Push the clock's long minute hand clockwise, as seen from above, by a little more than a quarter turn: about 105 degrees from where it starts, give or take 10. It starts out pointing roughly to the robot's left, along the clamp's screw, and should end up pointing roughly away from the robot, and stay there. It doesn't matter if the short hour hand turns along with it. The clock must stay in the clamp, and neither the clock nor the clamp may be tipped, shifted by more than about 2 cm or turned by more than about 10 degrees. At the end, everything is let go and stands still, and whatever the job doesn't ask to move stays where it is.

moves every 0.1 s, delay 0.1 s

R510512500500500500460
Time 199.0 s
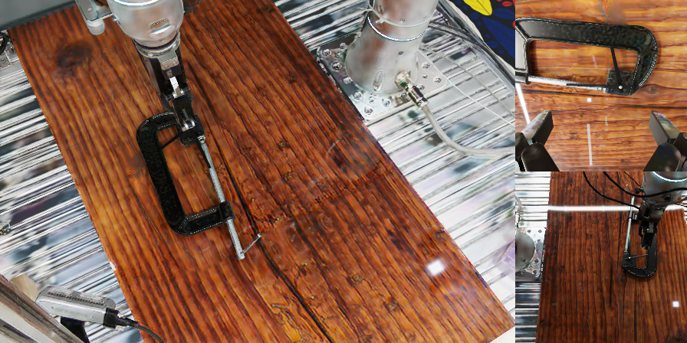C562 R469711394504600502545500411092e557556447

R520524500500500500460
R532543503501499499460
R536555504501499498460
R532556507502499497460
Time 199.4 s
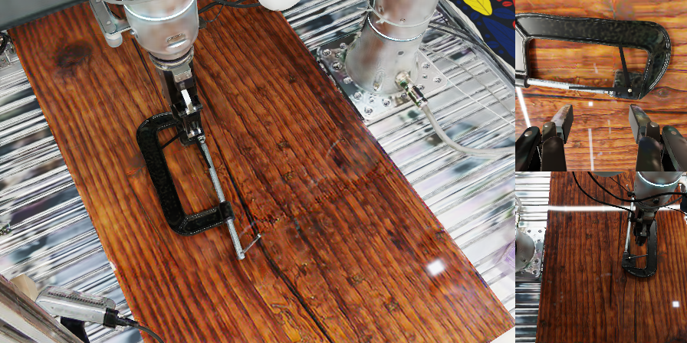C562 R474720392502600500544499410053e555557445

R525550508502499497460
R515536505502499498468
R510526505502500499483
R504513503501500500492
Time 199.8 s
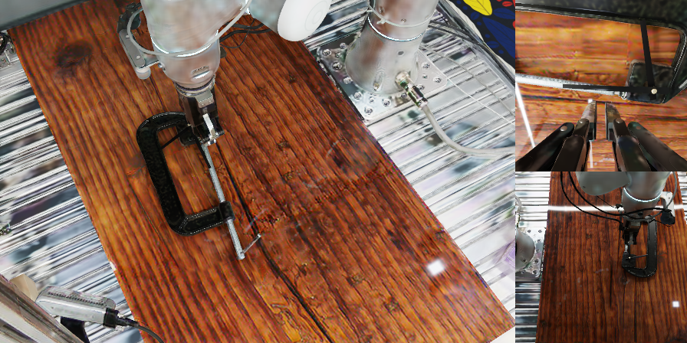C562 R481736393503600501545499411004e548559439

R503505503
R501501502
hold
hold
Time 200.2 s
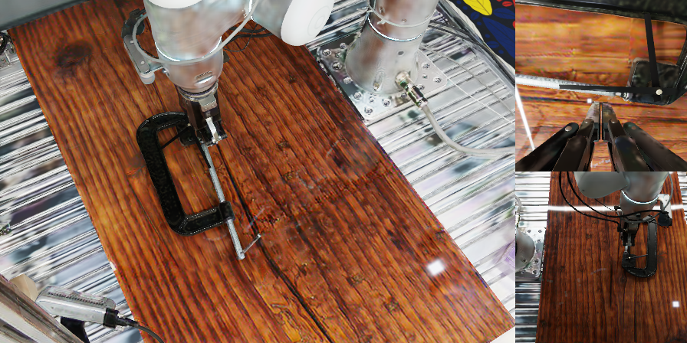C562 R482738394504600502545500411000e546560438

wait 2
R500503501
R501507502
R503509504
R504509504
R501506502
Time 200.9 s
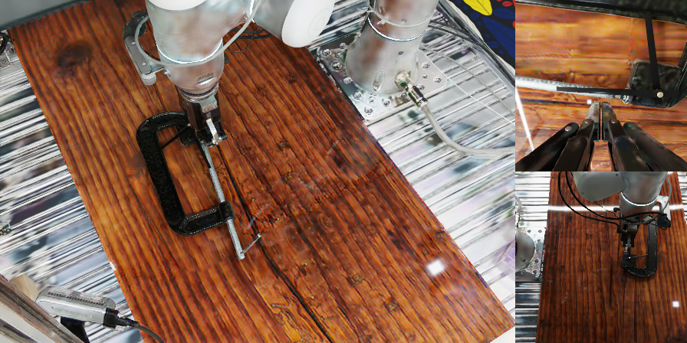C562 R482740394503600502545500411000e545561437

R497504499
R493502496
R490501494
R485501492
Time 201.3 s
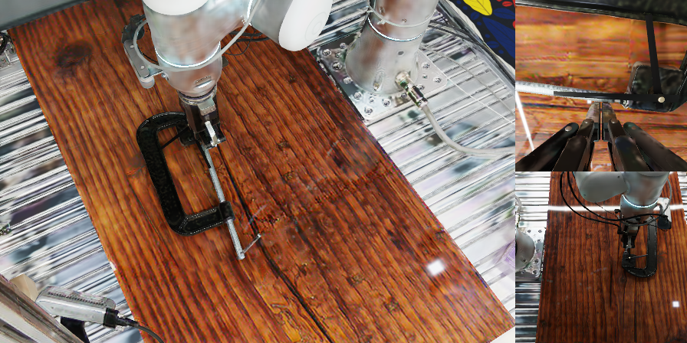C562 R481742394504600502545500411000e543561436

R480501490
R474502492
R471503495
R470504502
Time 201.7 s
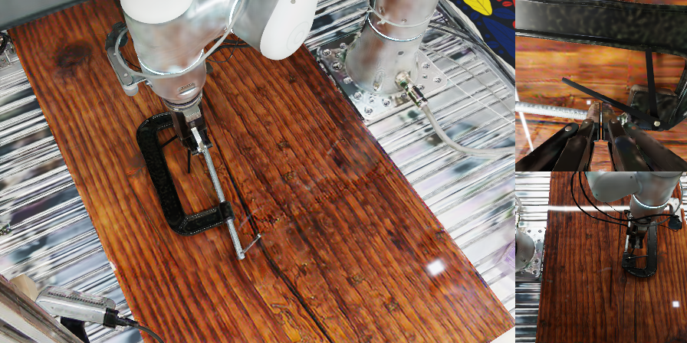C562 R474742391504600502546500411000e539564433

R469504506
R471503512
R473502516
R480501517
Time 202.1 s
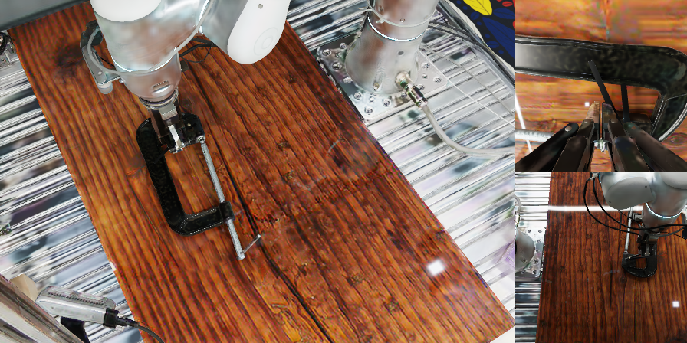C562 R463743394504600502546500411000e534566432

R485501517
R491501513
R494501510
R497501505
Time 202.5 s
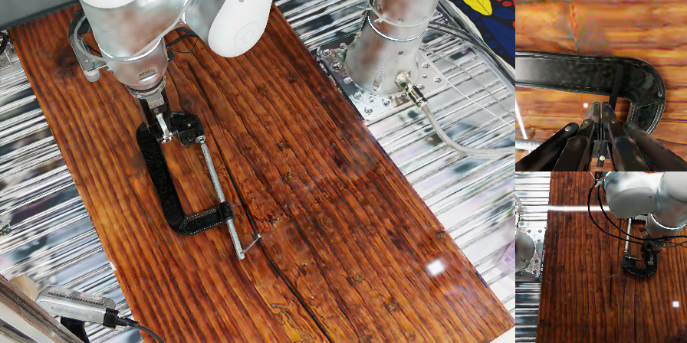C562 R458744399503600502546500411000e531567434

R499501502
hold
hold
R502494497
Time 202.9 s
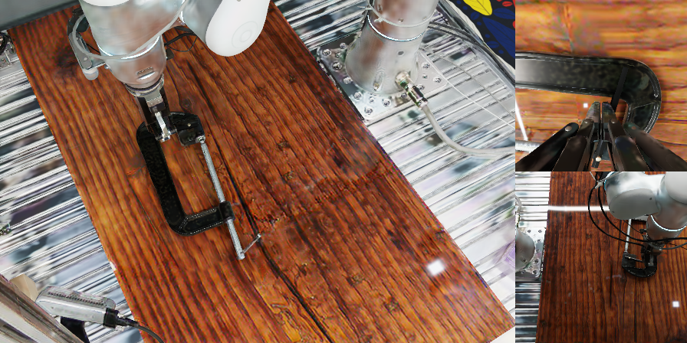C562 R458744400503600502545500411000e531567434

R503488492
R507472485499500500540
R511459480499499501540
R518449479499499502540
